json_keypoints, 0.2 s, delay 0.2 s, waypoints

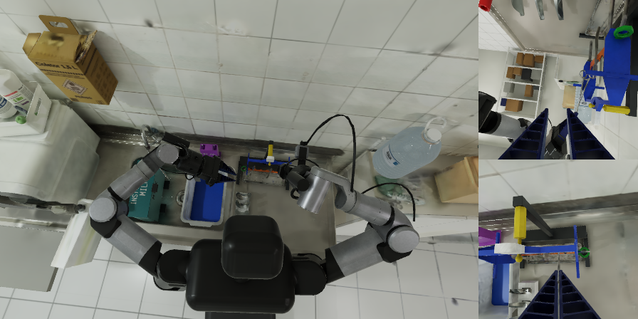R 372 -183 434, 57 8 -82, -9 -98 -16, 4. L 338 34 405, -15 -83 -54, 99 -10 -13, 25. Camera 53 12 1326, 37 0 -93, 2 -100 1
{"right": {"points": [303.8, -192.5, 532.5, 373.2, -170.9, 436.2, 371.0, -194.5, 432.3]}, "left": {"points": [356.3, 133.3, 470.1, 360.4, 31.7, 402.5, 316.0, 36.1, 408.2]}}

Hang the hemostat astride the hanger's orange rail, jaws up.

{"right": {"points": [314.4, -190.6, 516.6, 382.9, -170.3, 419.6, 381.1, -190.0, 416.3]}, "left": {"points": [356.4, 133.0, 469.7, 361.3, 31.4, 402.0, 315.6, 35.9, 407.7]}}
